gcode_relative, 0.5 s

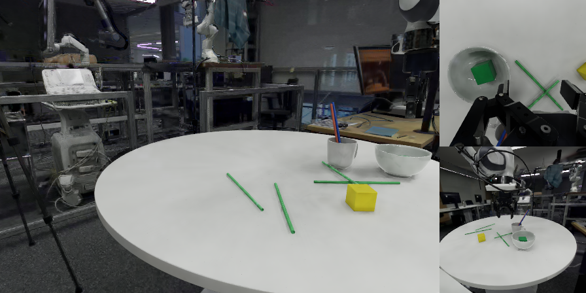R 433 -220 206, -6 2 -100, -21 98 4, 74. Camera 95 624 319, 81 -52 -26, -54 -84 0

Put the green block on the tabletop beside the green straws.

G91 G1 X19.3 Y-40.2 Z-30.4 A-0.6 B-1.3 C6.3 S74.2
